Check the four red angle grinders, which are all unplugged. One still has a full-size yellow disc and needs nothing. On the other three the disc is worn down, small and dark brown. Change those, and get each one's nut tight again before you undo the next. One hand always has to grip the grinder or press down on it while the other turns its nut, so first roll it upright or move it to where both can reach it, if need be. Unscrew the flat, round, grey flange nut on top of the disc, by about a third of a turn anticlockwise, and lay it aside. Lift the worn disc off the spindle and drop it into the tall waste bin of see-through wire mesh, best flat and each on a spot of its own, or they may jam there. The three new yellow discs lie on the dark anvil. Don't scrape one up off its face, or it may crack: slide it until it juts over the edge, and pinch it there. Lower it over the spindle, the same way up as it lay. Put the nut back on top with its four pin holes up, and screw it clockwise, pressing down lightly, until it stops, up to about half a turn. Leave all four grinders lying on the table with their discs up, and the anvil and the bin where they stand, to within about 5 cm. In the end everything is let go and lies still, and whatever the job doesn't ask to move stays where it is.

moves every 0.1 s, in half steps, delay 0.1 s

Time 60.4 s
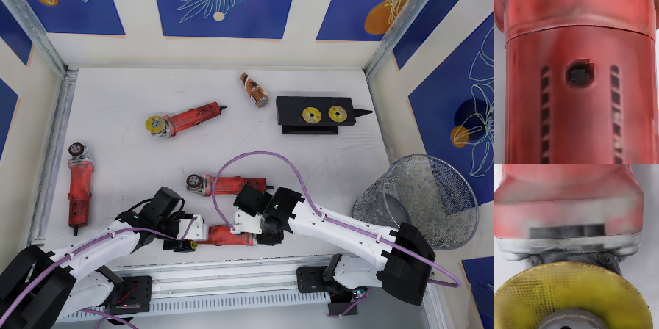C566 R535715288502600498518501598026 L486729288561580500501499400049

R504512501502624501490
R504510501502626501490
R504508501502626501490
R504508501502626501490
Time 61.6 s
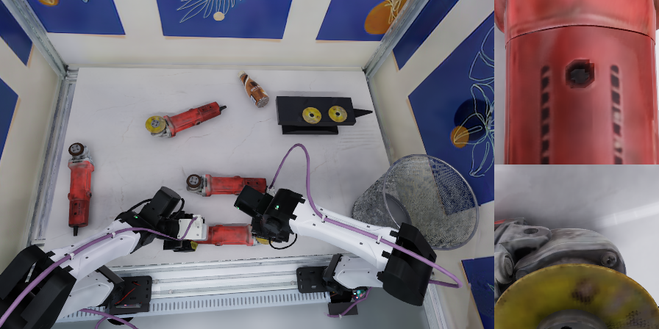C566 R535715288501600499597498474027 L486729288561580501499501400049

R503506503500572500490
R502506505499558502490 L499502496496496501490
R502506505501542503490 L499502496494496500490
R504506506502530501490 L499502496494496500490
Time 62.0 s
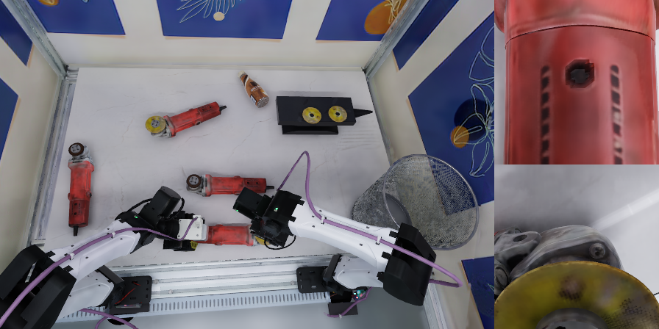C566 R535715287501600499589498455026 L486729289561580501499502400049

R504506506500524500490 L499502496494496500490
R504506506500520500490 L499502496496496501490
R504506506500518500490 L499502496496496501490
R504506506500516500490 L499502496496496501490
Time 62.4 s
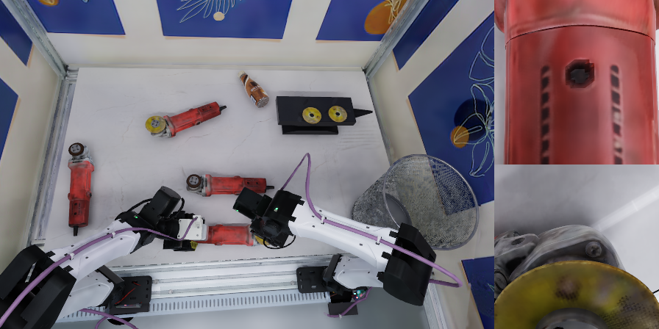C566 R534715287501600499587498451026 L486729288561580501499502400049

R504506506500514500490
R503506503502512501490
R503506503502510501490
R505506504500510500490
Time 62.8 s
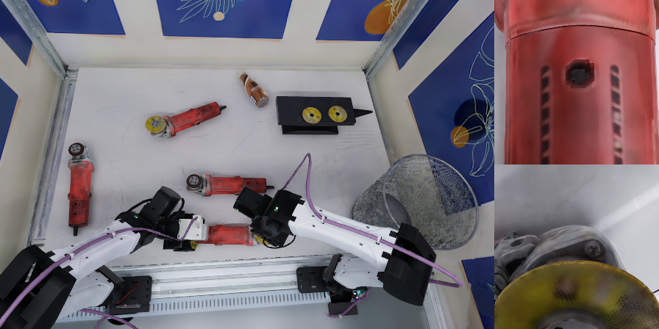C566 R534715287501600499586498450026 L486729288561580501499501400049

R505506504500510500490
R503506503502512501515
R503506503502512501515
R505504504502512501513 L501502498497498501530
R496502505 L499502502504502501530
R496496505504498508500 L497498503504502501526
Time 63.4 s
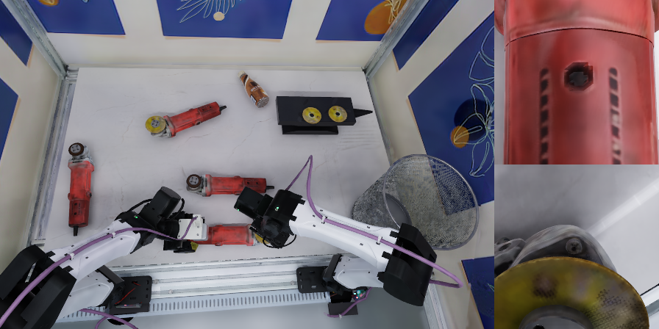C566 R535715287502600498582497443039 L487728287563578498499499400077

R495490507507496511500 L483502507504498508500
R495480507509494516500 L476494509509496505500
R495468507512492519500 L474484508515494501500
R497450509517490525500 L464464507525490494500
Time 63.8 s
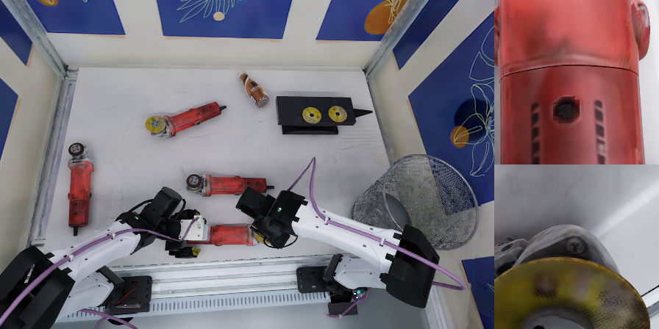C566 R535715288498600500581502441039 L489725288566575501499502400077

R497432509520490528500 L453458503533486490500
R524424521517482519500 L446452498532486492500
R548426533515474505500 L446452498527486497500
R585438547501460485500 L454456505508488513500
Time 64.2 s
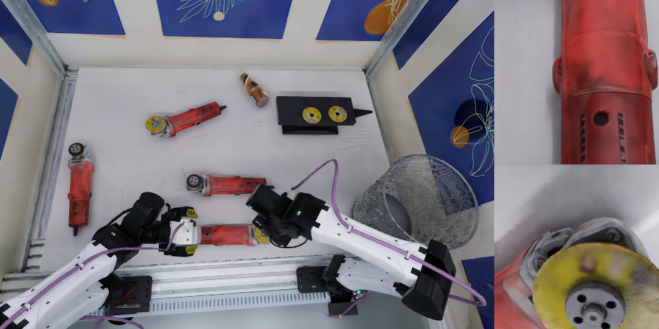C566 R536708292486599509579516440039 L486711289576562520506524403077

R605440551493446472500 L461466510493492527500
R598446536486442472500 L486470540482492545509
R581462509482442473500 L504478569480492559509
R553472487486450480500 L515510592481488574505
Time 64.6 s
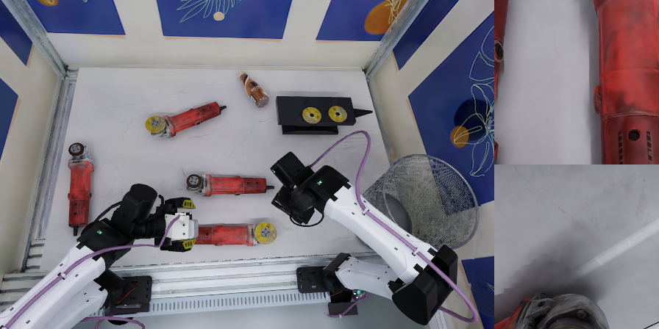C566 R549702303495600504585506448039 L488699295571568518504521402086

R533474480489460488500 L518534600482488583500
R519474481494470494500 L513552602487486586500
R513474486498476495500 L512556606491484586500
R510474489499480496500 L506564597495484583500
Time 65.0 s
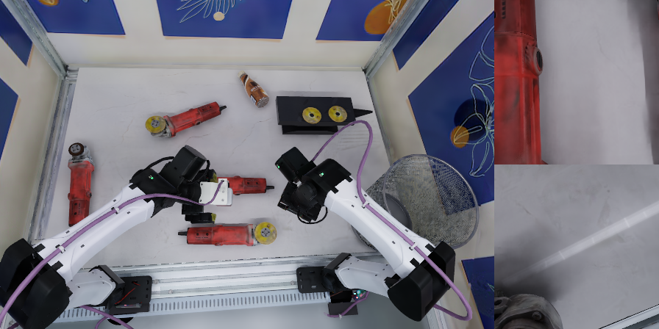C566 R552702301499600500590501457039 L502702313548587511499513401086

R510474491499482497500 L500570587495484581500
R510478491499484497500 L481562561497486569500
R510486491499488497500 L464554543498488561500
R507492492499492497500 L444536516498490548500
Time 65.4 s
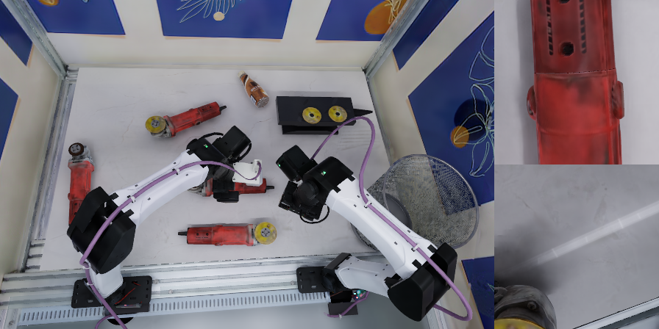C566 R553700301500600499593500462039 L512709326527596512500512401086

R504494495 L439526506499492540500
R500494500 L439520500499492534500
R499496502 L442520501498494531500
R499496502 L447518501498494529500
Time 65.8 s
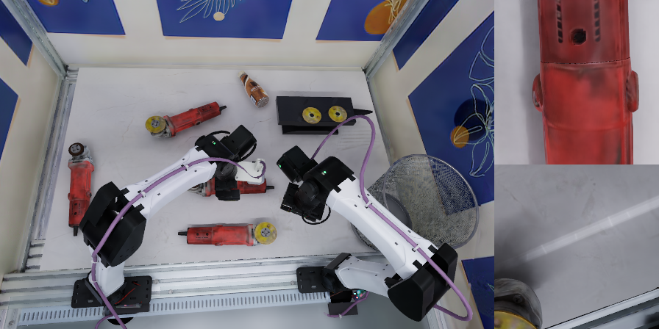C566 R554699300501600498593499464039 L511710326522597512501512401086

L449518501499496527500
L454516503500496525500
L461514501499496521500
L472510501499498515500
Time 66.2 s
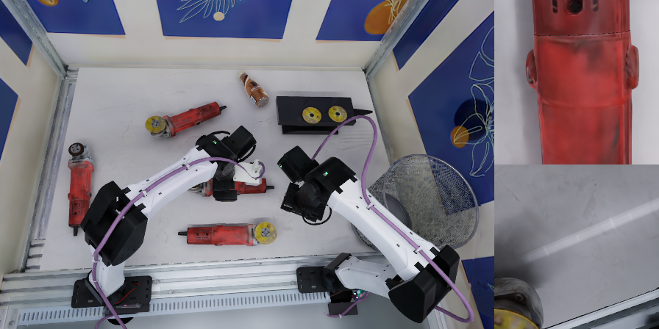C566 R554699300500600499593499464039 L507712326514598511501511401086

L483504500501500509500
L493500502
hold
hold
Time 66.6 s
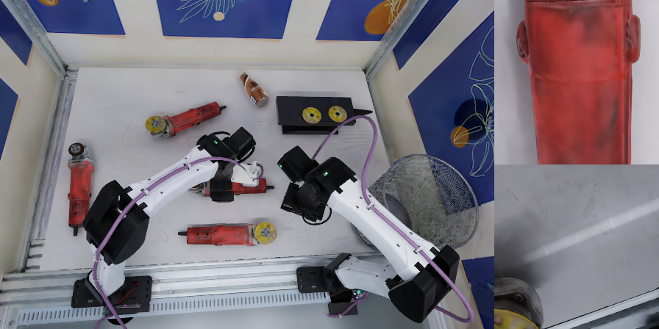C566 R554699300500600499593499464039 L505712326509599511501511401086

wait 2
L503508503498500499500
L502516507496498501500
L500538511492496506500
L498556512489494509500
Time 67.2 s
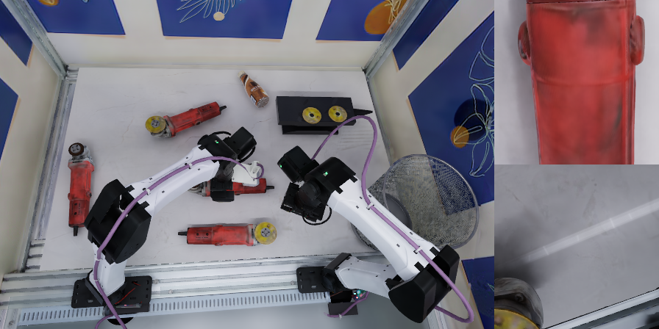C566 R554699300500600499593499464039 L505714327508599510502510401086

L495570509485494512500
L492572504485494512500
L494560500488496511500
L494548498489496507500
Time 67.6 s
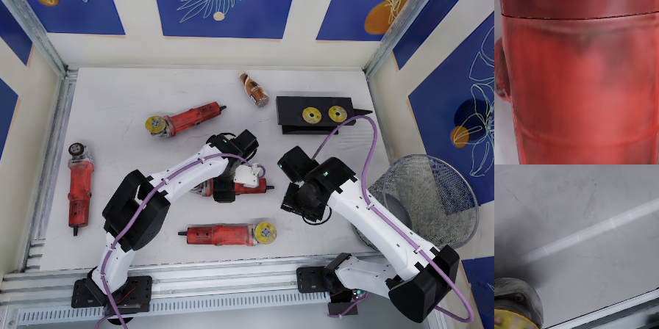C566 R554699300500600499593499464039 L505726327501600503502503400086

L498530499492496504500
L497520501495496502500
L497510501
L496506499
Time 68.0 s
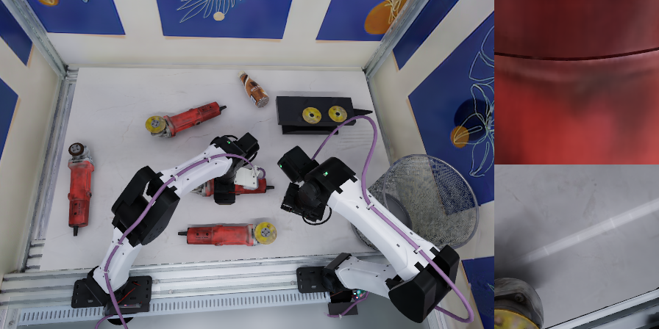C566 R554699300500600499593499464039 L505730328499600501502501400086

L496504499
L496504499
L496504499
L496504499
L496504499
L497504497
L499502497
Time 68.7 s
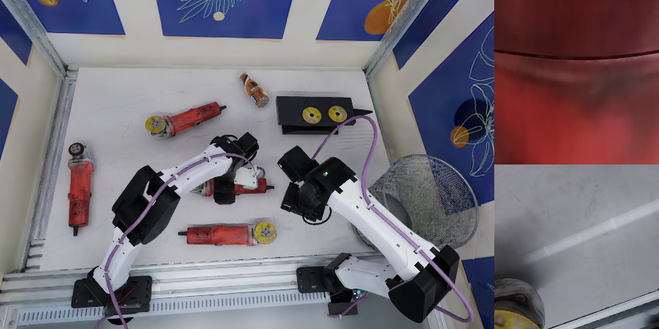C566 R553699300500600499593500464039 L504730328499600501503501400086

L499500496
L501500496
L501500496
hold
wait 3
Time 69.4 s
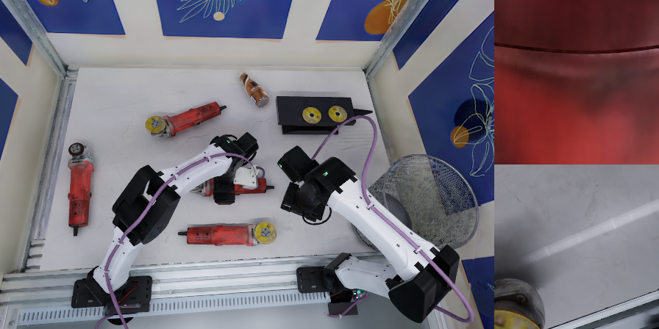C566 R553699300500600499593500464039 L504730328499600500504500400086

hold
L500500500500500500460
L500500500500500500460
L500500500500500500460
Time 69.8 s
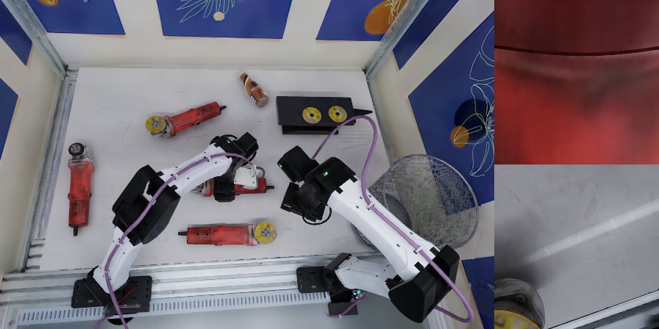C566 R553699300500600499593500464039 L504730327499600499504499400053

L501500503502500501460
L501500503502500501460
L499500502502500501460
L499498502
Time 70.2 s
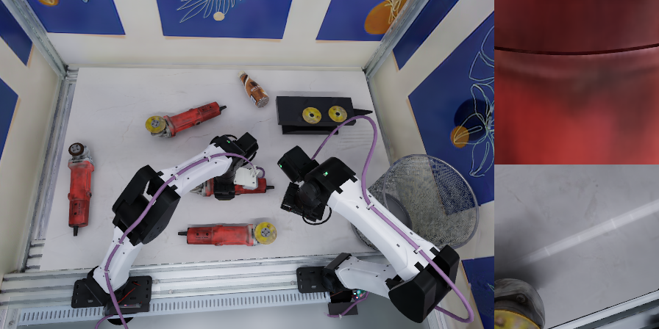C566 R553699300500600499593500464039 L504730327499600499504499400053

L501494503
L501484503
L501474504
L501462503
L499450502
L499444502
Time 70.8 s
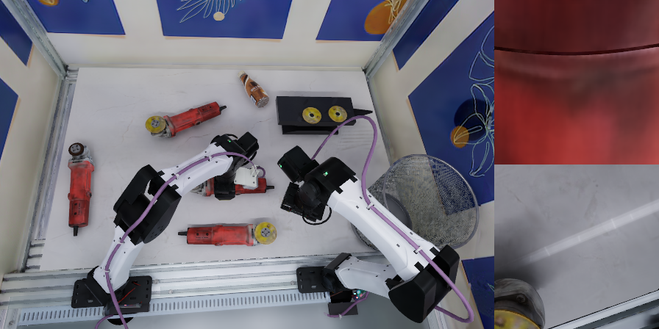C566 R553699300500600499593500464039 L504730327498600498504498400053

L501442504
L502448505505502498490
L502454505506502496490
L502458505506502496490
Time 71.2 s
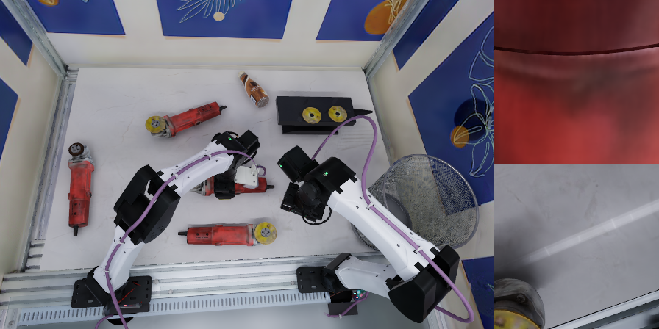C566 R553699300500600499593500464039 L504728327497600497504497400053

L501460504506502496490
L501460504506500496490
L502460505506502496490
L502460505508502496490
L504462508508502496490
